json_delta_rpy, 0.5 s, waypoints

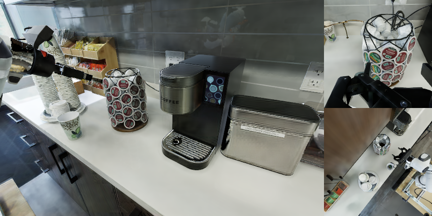R 455 32 297, 87 -1 -49, -2 -100 -1, 88. Camera 171 -542 462, 70 54 -47, 60 -80 -3

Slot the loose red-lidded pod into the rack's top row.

{"arm": {"position": {"x": -3.6, "y": -2.6, "z": -0.5}, "rotation": {"roll": -0.6, "pitch": 0.3, "yaw": -0.2}}}
